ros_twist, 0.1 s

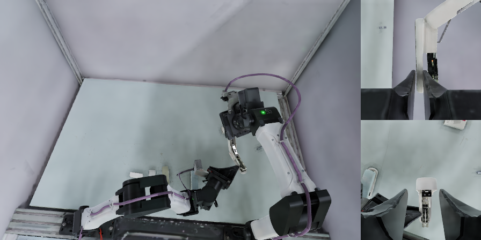R 345 -211 214, 45 21 -87, 44 -90 1, 44. L 241 -239 110, 88 -48 1, -1 0 100, 9. Camera -84 -28 938, 54 2 -84, 7 -100 2

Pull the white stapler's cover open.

right_twist: {linear: {x: -0.002, y: 0.004, z: 0.000}, angular: {x: 0.00, y: 0.00, z: 0.00}}
right_gripper: {position: 0.044}
left_twist: {linear: {x: 0.006, y: 0.001, z: 0.006}, angular: {x: 0.00, y: 0.00, z: 0.00}}
left_gripper: {position: 0.000}
